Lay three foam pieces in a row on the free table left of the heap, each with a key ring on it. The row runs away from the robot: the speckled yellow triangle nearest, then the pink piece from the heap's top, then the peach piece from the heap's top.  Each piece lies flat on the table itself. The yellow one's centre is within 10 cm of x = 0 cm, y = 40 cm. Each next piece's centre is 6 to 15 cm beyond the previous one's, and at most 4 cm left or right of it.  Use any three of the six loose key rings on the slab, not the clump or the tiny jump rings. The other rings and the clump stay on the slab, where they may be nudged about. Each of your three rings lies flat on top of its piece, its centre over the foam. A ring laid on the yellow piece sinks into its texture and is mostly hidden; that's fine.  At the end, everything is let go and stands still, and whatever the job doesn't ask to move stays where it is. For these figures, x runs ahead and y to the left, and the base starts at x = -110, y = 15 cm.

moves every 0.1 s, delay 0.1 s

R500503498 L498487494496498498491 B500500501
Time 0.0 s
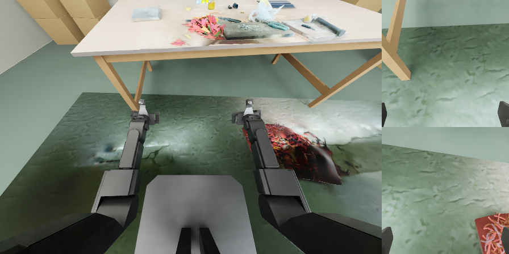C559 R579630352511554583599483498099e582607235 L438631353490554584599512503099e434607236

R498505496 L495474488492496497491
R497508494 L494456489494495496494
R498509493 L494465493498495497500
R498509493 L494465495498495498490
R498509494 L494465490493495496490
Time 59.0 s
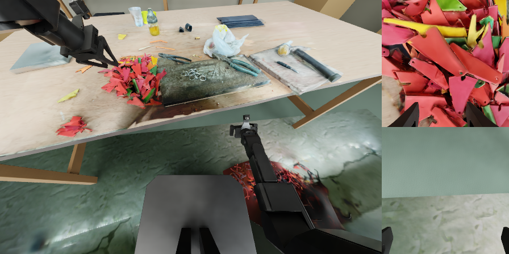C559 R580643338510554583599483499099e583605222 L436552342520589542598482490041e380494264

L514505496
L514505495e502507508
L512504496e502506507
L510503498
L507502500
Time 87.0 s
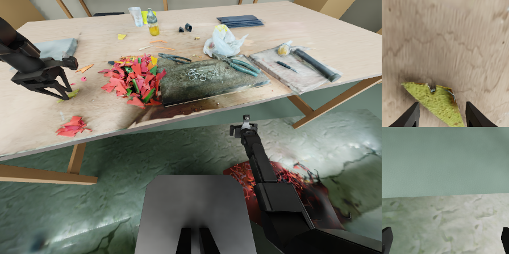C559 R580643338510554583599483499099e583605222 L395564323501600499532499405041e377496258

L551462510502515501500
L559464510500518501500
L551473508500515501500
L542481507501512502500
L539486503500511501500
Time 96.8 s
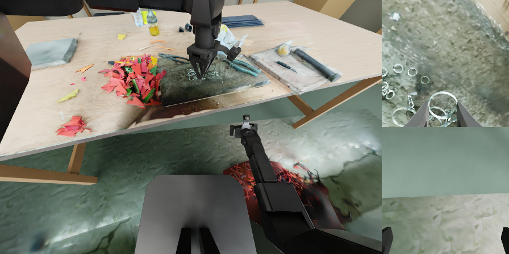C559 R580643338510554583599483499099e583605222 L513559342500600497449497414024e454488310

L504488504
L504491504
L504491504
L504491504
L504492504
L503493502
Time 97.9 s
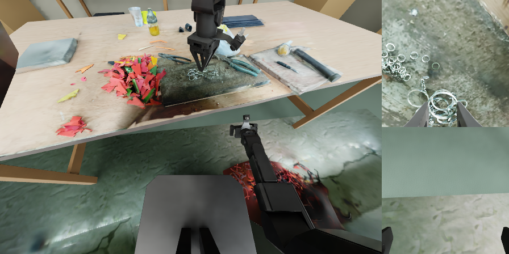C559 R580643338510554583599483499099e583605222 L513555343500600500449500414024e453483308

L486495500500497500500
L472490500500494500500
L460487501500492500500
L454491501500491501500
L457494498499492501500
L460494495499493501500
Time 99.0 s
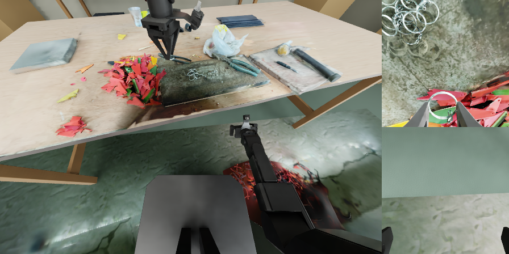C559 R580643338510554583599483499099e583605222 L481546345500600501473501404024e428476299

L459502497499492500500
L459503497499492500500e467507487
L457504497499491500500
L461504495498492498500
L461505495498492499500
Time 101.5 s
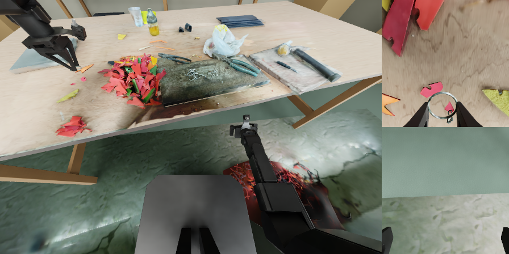C559 R580643338510554583599483499099e583605222 L397557346498600501522502403024e390492279

L486520496
L485518495
L488514496
L489513495
L489513495
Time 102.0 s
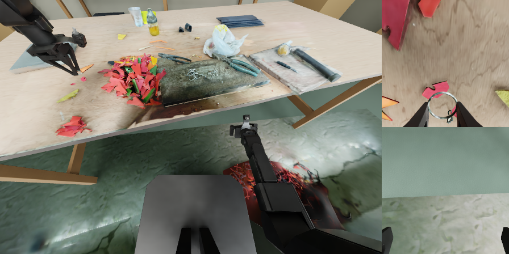C559 R580643338510554583599483499099e583605222 L394562347499600502522502403024e389497279

L489513495
L489513495
L490512494e498503499
L492509494e499501499
L491506494498498501500
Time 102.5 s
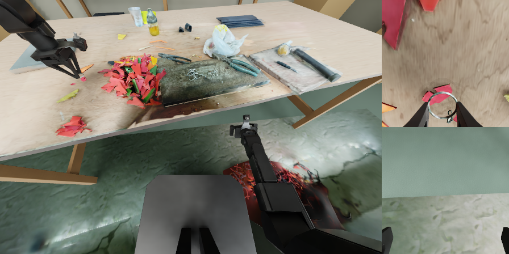C559 R580643338510554583599483499099e583605222 L393565347501600501522501403024e388499279

L494502496
L494502497
L495502496
L495502496
L496502497
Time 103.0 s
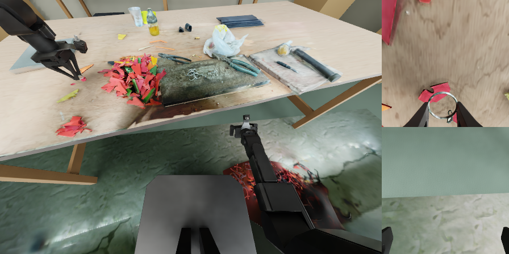C559 R580643338510554583599483499099e583605222 L392566346500600501523501403024e388498279

L497501497
L499501499
hold
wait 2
L497504500
L494507500
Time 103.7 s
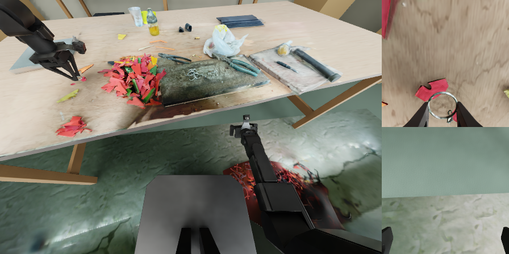C559 R580643338510554583599483499099e583605222 L390566345500600500524500403024e388499279

L495507500
L499508500
L500506499499500500514
L500505499499500500513
L500504500499500500509
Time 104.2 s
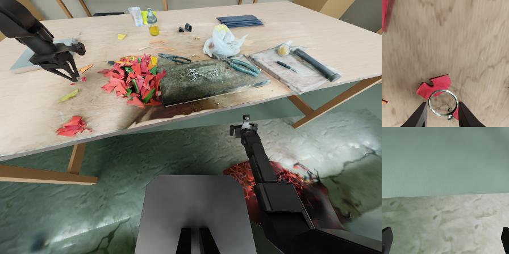C559 R580643338510554583599483499099e583605222 L389567346500600501524501403035e388500279

L500505500
L501504500
L502502500
L502494501
L502488501
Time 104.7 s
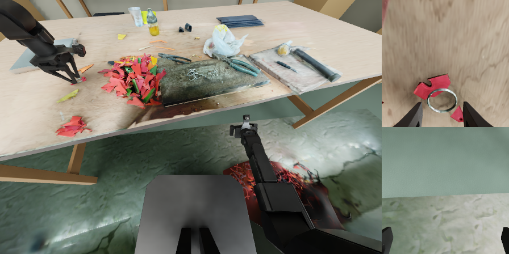C559 R580643338510554583599483499099e583605222 L389568345500600500524500403036e388498279

L519476503
L537464506
L551461505501504503500
L557465503500505502500
L550476500499504502500
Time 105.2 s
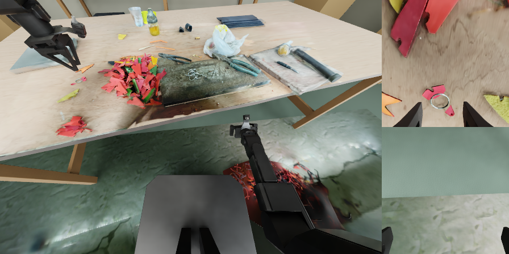C559 R580643338510554583599483499099e583605222 L405553347502600501528501404036e392489279

L542483500499503502500e509488504
L540487499498503501500e508494505
L529491500500503499500
L533496501500504500500
L537495501
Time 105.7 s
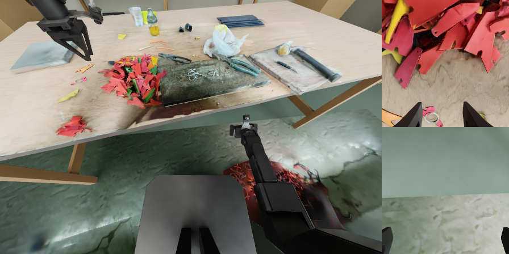C559 R580643338510554583599483499099e583605222 L418548348500600500529500404036e396483281

L546494501500503500500
L535494500500504501500
L533494500500504500500
L535495502
L544495502
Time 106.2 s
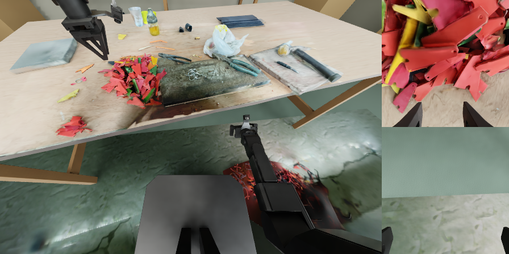C559 R580643338510554583599483499099e583605222 L432548349500600499529499404036e401481285

L535495499501503500500
L534496499
L535496500
L544495501
L535495499500504500500
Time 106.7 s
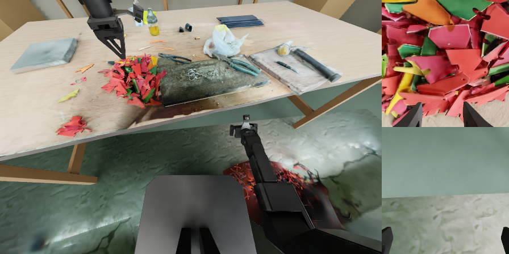C559 R580643338510554583599483499099e583605222 L449547351500600500529500404036e408479290

L533497498
L535497500
L544498500
L535498498500503501500
L532499498
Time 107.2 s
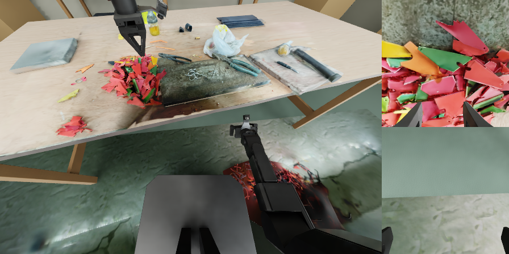C559 R580643338510554583599483499099e583605222 L465546352499600501528501404036e418477295

L534500498
L543500500
L533500499
L530502500
L531502503
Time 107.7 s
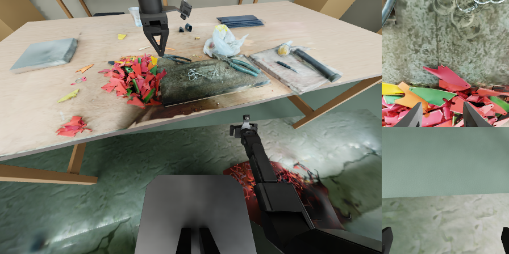C559 R580643338510554583599483498099e583605222 L478546352499600501527501404036e428476299

L540502503
L532502500
L528505501500500499500
L530509503
L537511502
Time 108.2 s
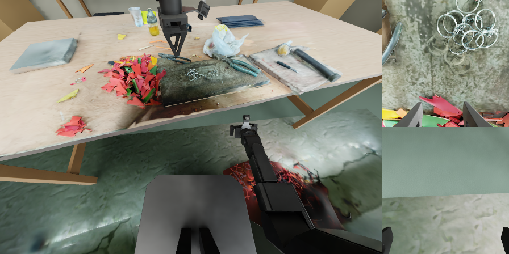C559 R580643338510554583599483499099e583605222 L492548354500600501529502404036e438476303

L532509499
L523508500
L517508502
L517510502
L518509500
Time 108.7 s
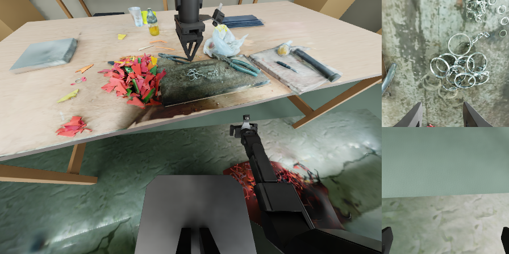C559 R580643338510554583599483499099e583605222 L502551354500600501528501404036e446479306

L515507500
L511505501
L510505500
L511505500
L511505499
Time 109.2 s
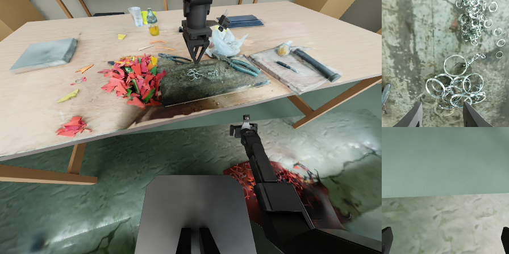C559 R580643338510554583599483499099e583605222 L507555354500600501528501404036e451481307

L511505500
L508503499
L506502499
L504501499
L504501499
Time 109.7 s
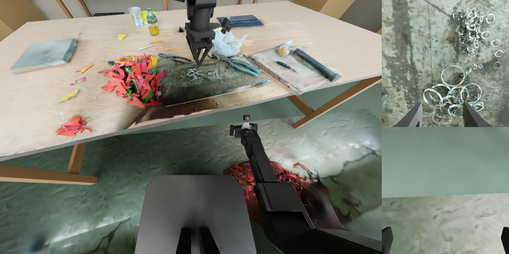C559 R580643338510554583599483499099e583605222 L509556354500600501528501404036e453482308

L504501499
L503501499
hold
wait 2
L503507497
L505513494
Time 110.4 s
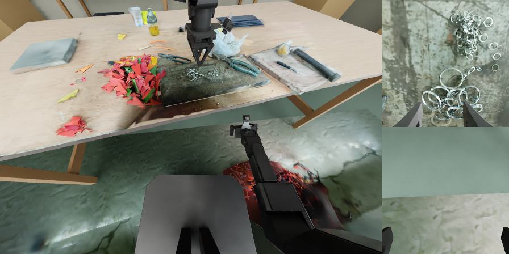C559 R580643338510554583599483499099e583605222 L510556355501600501529501404036e453482308

L504514492
L502515491498502502500
L500513494
L499513496
L498512497
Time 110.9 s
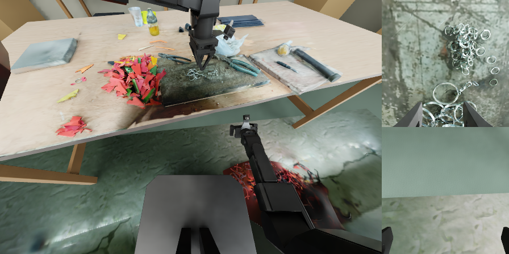C559 R580643338510554583599483499099e583605222 L513560353502600500529500404036e454485309

L497512497e497509503
L497512497e497510503
L499512495
L498505497
L497503498
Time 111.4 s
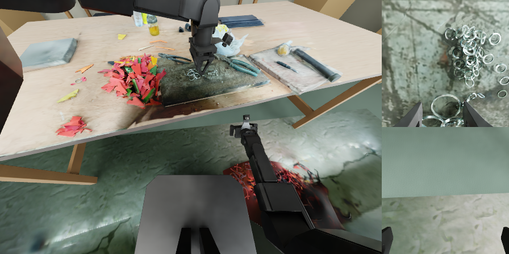C559 R580643338510554583599483499099e583605222 L512564353500600500529500404036e454487310

L497503498
L497503498
L497503498
L497503498
L498503497
L498503497
L498503497
L498503498
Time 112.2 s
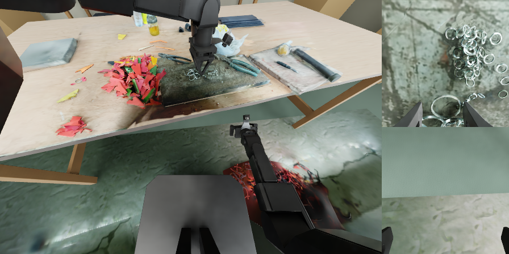C559 R580643338510554583599483499099e583605222 L512565353500600500529500404036e454487310

L499502498
L499502499
hold
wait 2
L500501500500500500495
L500501500500500500495
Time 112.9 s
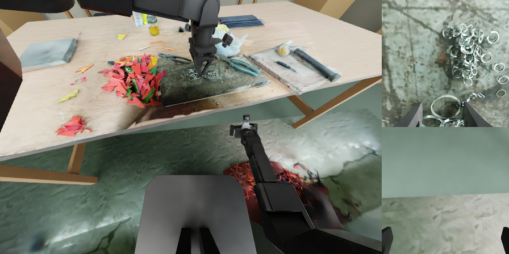C559 R580643338510554583599483499099e583605222 L512565353500600500528500404034e453487310

L500501500500500500492
L499501502500499500492
L499501502500499500492
L499501502500499500492
L499501502500499500492
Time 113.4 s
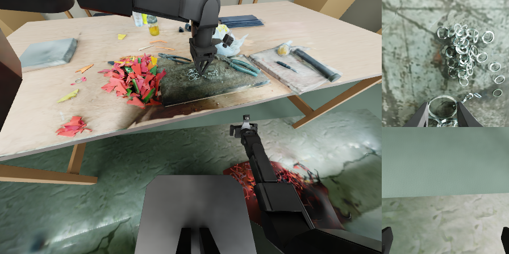C559 R580643338510554583599483499099e583605222 L512565352500600500528500404025e453487310

L499501502500499500495
L499501502500499500495
L501496502500500500506
L502491502
L502476503
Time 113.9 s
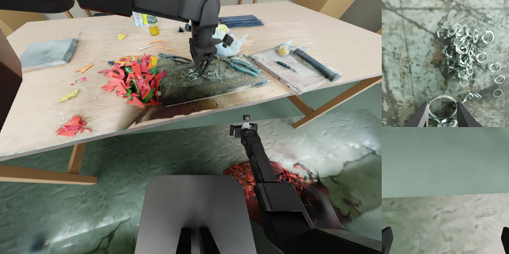C559 R580643338510554583599483499099e583605222 L512565352500600499527499404025e453487310

L503460503
L504464506503499499500
L506469509505499498500
L504482506504500499500
L504486504503500499500
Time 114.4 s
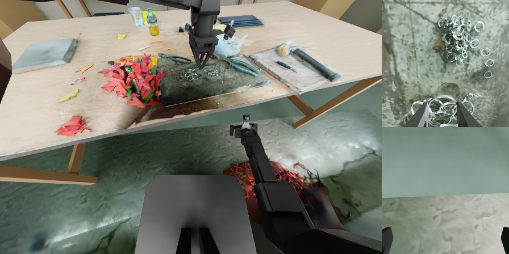C559 R580643338510554583599483499099e583605222 L512559352498600498528498404025e453484309

L504487503
L504487503
L503487503
L503490502
L502496501
hold
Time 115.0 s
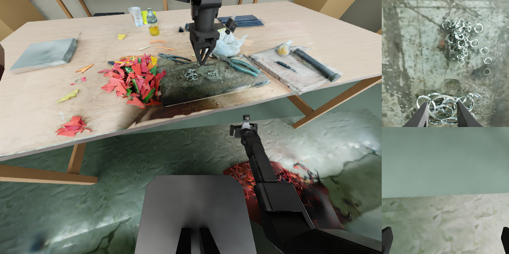C559 R580643338510554583599483499099e583605222 L512555353499600500528500404025e452482308

hold
L487495501500495500500
L473490503500489500500
L460486504500487500500
L468492502500492500500
L471496499499493501500
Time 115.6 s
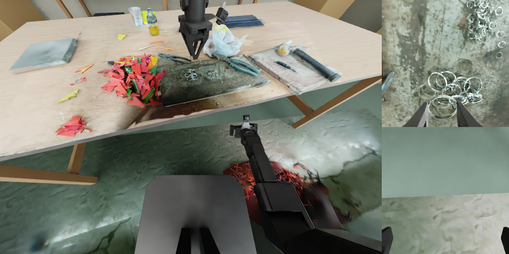C559 R580643338510554583599483499099e583605222 L502549356501600502543501410025e445479306

L469498497498490501500
L459495499499487501500
L467496501500491501500
L470499499499493501500
L468501497498491501500
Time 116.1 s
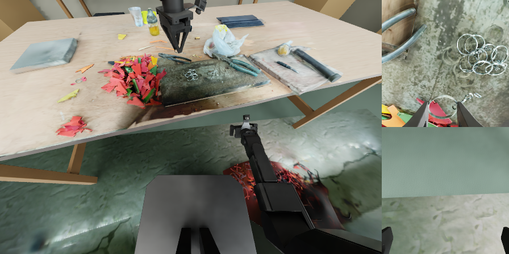C559 R579643339510554583599483499099e583605222 L491547356502600501556500417025e435477302

L457500499499487501500
L467499501499491501500
L471502499499492501500
L469504499499490501500
L457503500499487501500e470507490
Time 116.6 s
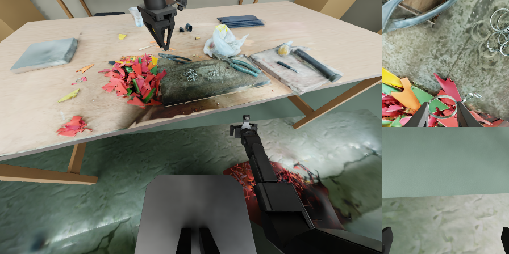C559 R580643338510554583599483498099e583605222 L477546357501600501570500429025e427476299

L467503500499491501500e476507493
L472504499499492499500
L471507498498491500500
L460507499498487500500
L470506498499491500500
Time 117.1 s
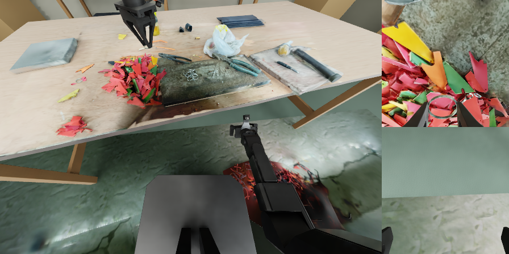C559 R580643338510554583599483499099e583605222 L463544359501600502581501441025e419477296

L470507498498491501500
L466505500499489501500
L456504501499486500500e477509490
L466503501499490500500e481508492
L468503503500490500500
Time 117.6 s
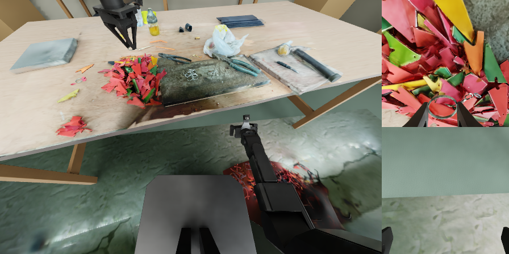C559 R580643338510554583599483499099e583605222 L448545360500600500590500457025e412479292

L468506502499489500500
L458507502499486500500
L465506501499489500500
L466507500499490501500
L464508501498488501500
